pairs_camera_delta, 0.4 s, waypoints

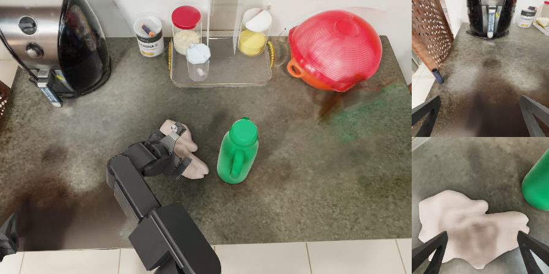R -79 41 829, 43 -8 90, 71 65 -28, 87. L -501 192 677, -5 -68 73, 100 -3 4, 99. Camera 839, 3 -44 -90

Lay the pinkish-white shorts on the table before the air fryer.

R: position x=-2 y=+22 z=+20 rotation rx=-1.6 ry=-1.2 rz=+1.1 grip=-7
